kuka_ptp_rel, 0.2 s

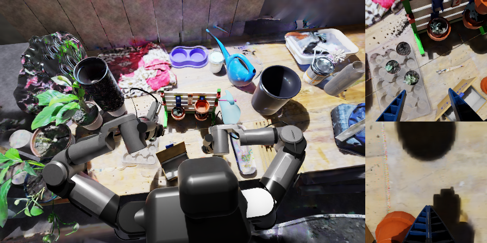R joints -79 -63 79 -127 -73 78 -6, 292 -142 36, 9 0 -100, 2 -100 0, 0. L joints -86 76 -44 -127 92 86 39, 374 135 268, 43 -18 -88, -40 -92 -1, 60. Camera 19 30 1137, 39 -2 -92, -9 -100 -2

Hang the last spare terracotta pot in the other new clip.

R: PTP_REL {A1 -3.77, A2 3.24, A3 -3.18, A4 -5.31, A5 -4.26, A6 6.12, A7 16.51}
L: GRIP(60.0)
